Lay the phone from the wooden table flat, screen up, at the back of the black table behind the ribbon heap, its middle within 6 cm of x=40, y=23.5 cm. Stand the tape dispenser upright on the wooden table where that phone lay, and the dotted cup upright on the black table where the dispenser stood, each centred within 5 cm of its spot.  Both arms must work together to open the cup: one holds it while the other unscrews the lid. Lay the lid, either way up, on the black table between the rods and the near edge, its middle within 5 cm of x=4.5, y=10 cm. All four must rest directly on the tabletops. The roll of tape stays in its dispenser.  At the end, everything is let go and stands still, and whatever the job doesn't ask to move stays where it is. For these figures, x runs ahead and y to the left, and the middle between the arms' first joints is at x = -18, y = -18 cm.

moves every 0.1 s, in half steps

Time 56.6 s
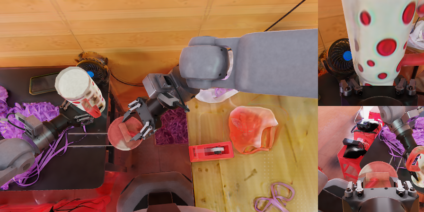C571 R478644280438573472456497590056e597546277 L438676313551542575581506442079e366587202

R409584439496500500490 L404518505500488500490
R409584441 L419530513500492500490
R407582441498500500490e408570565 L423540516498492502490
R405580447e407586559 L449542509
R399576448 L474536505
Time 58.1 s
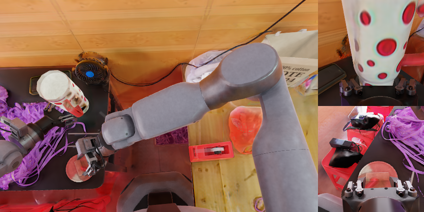C571 R432692259438573472457498590056e552594298 L421686316546542578584506447079e366588203

hold
hold
hold
R498500498500500500520 L500500500500500500514
R498500498500500500520 L500500500500500500512
R498498498500500500517 L500500500500500500510
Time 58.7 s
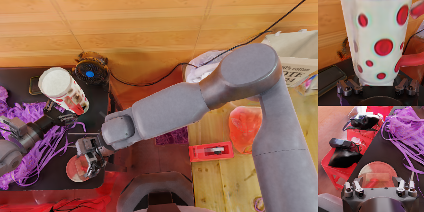C571 R432692259438573472457498590071e552594298 L421685317546541578584506447087e366588203

R500498498500500500505 L498508494
L498508496
L498506496
L498504498
R510488503 L491494485
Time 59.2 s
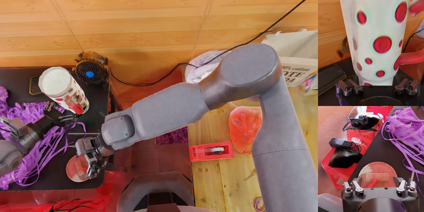C571 R432691259438573472457498590074e553593298 L421686316546542578584506447089e366588202

R520476507 L482484471
R533460518 L469472454
R541450520e558474501 L465462446
R543446522e564474498 L461460444
R541444520 L463458444
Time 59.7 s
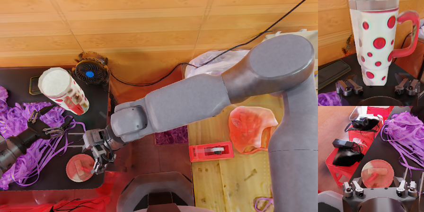C571 R441681263438573472457498590074e564588298 L413679302546543578584506446089e368584185

R535454516 L469464454
R527464514 L474472464
R516482505 L489484483
R504494504 L496494498e500490500
L504498502e498492508
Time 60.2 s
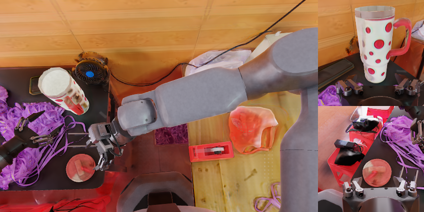C571 R446675265438573473457498590074e570583298 L408674296546542578585506447089e370581175

hold
hold
hold
hold
hold
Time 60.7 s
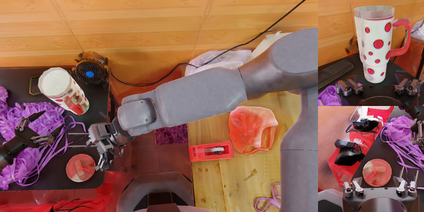C571 R446675265438573472457498590074e570583298 L408674297546542578584506447089e370581176

hold
hold
hold
hold
hold
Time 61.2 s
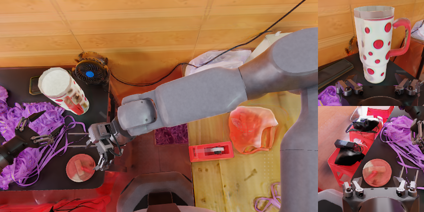C571 R446675265438573472457498590074e570583298 L409674297546542578584506447089e370581176

hold
hold
hold
hold
hold
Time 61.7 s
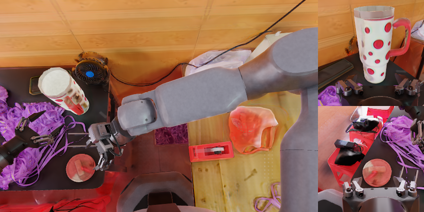C571 R446675265438573472457498590074e570583298 L409674297546542578584506447089e370581176

done
